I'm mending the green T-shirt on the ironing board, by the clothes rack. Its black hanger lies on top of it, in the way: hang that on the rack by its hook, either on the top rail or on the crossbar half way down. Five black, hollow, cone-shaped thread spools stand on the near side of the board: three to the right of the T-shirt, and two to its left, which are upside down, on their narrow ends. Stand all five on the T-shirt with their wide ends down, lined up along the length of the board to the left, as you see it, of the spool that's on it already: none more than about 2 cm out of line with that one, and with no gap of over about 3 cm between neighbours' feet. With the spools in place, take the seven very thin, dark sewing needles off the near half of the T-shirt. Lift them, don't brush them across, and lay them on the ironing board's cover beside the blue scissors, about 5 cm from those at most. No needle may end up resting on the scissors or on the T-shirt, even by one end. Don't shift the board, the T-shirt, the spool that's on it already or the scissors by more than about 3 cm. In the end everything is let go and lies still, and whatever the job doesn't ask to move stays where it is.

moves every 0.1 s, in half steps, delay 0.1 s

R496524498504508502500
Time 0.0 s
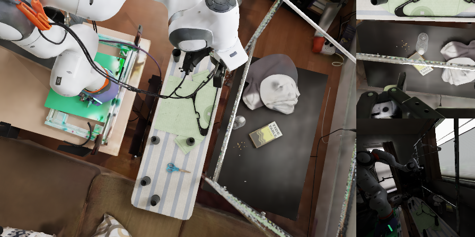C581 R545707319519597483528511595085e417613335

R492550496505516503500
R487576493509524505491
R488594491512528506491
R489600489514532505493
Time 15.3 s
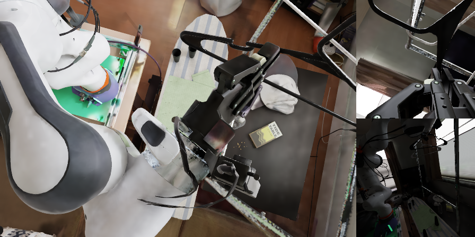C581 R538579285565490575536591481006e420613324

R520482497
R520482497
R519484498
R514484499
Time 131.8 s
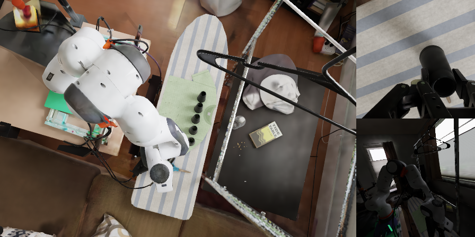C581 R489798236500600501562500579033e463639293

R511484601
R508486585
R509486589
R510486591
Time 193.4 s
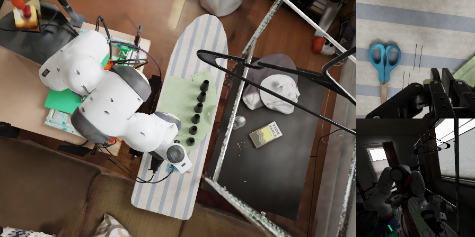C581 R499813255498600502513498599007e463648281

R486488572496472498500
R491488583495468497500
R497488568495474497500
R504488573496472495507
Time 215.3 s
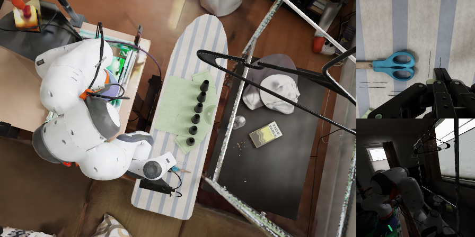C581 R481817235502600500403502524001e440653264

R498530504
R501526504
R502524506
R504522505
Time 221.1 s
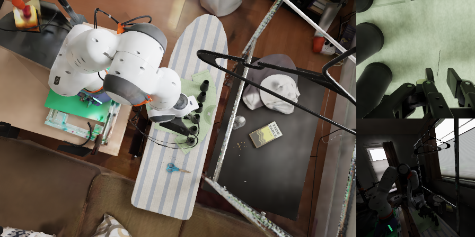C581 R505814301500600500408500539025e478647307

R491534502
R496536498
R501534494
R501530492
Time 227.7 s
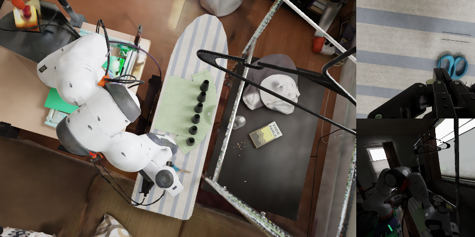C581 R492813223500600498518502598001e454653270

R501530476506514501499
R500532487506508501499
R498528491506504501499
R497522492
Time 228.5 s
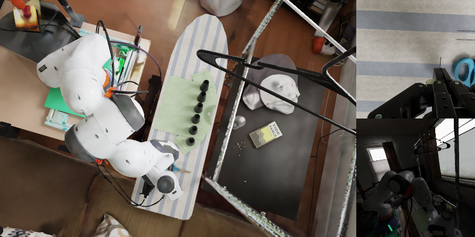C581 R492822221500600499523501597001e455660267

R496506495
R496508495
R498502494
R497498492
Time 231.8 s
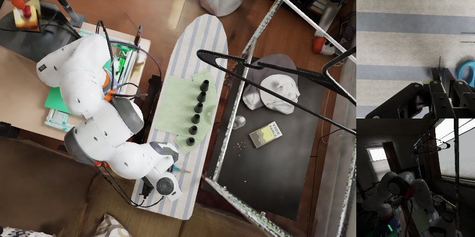C581 R492823220500600501524499597008e454662265

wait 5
R502478499
R503454500
R507420509500500500508
R514394522500500500508
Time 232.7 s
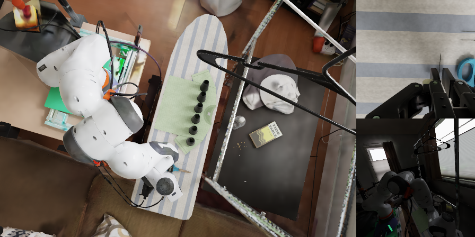C581 R492819219500600500524500597011e454658267

R529376543500500500525
R538368562501500502519
R542372573501500502533
R545378577501500502524
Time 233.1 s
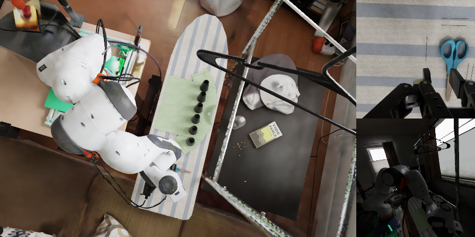C581 R498802224500600500524500597037e451646275

R536404566501500502523
R527426550501502502514
R513456530501502502506
R506480518
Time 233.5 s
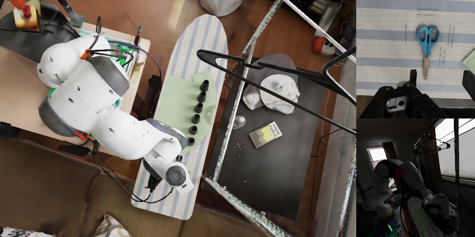C581 R503789232500600500523501597060e450636283

R503494510
R505502506
R508502504
R508500501
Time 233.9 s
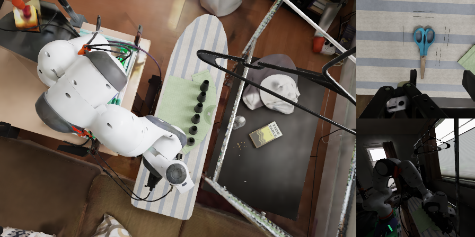C581 R502788233499600500524500597060e449635285

R508500501
R507500499
R506500498
R502500496
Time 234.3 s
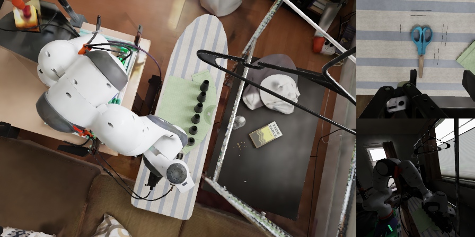C581 R503788234500600500525500597060e449635285

R501500494
R499500493
R501500494
R502500496
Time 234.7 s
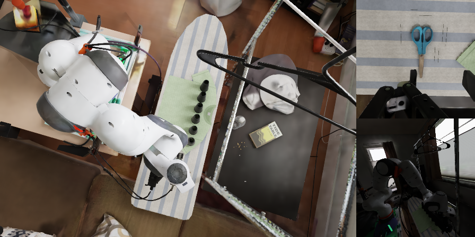C581 R503788234499600500525500597060e450635285

hold
hold
hold
hold
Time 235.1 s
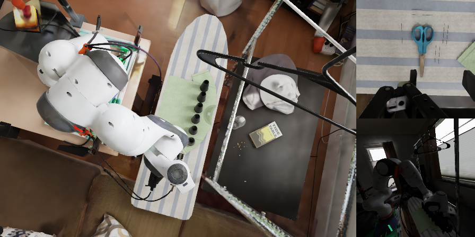C581 R503788234499600500524500597060e450635285

hold
hold
hold
hold
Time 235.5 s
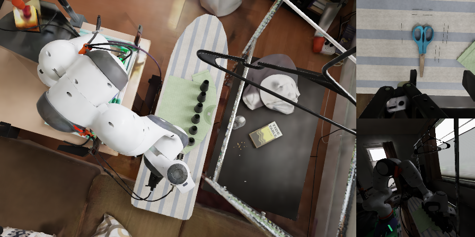C581 R503788234499600500524500597060e450635285

hold
hold
hold
hold
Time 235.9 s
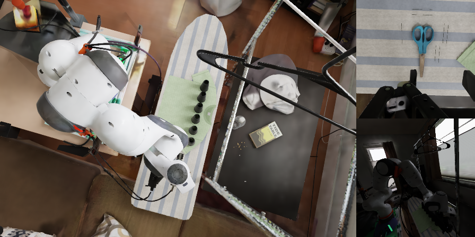C581 R503788234499600500524500597060e450635285

hold
hold
hold
hold
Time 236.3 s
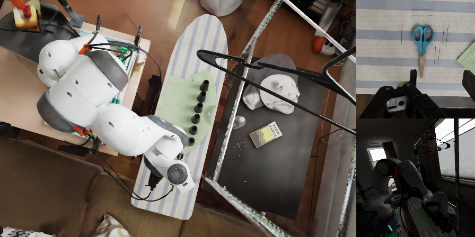C581 R503788234499600500524500597060e450635285

done
